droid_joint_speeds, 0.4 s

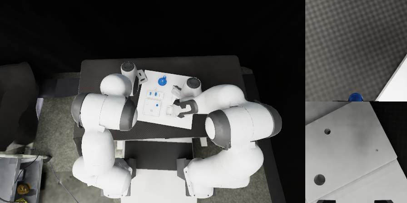R joints -3 15 11 -150 -10 164 100, 422 -173 82, 0 0 -100, -61 -80 0, 35. L joints -18 28 7 -129 -10 157 18, 531 160 69, 2 -1 -100, 42 -91 2, 12. Camera 48 29 1173, 32 0 -95, 0 -100 0

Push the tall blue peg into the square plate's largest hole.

[-0.28, 0.00, 0.02, 0.00, 0.01, -0.02, -0.52, 0.54, -0.15, 0.02, 0.05, 0.05, -0.05, -0.04, -0.39, 1.00]
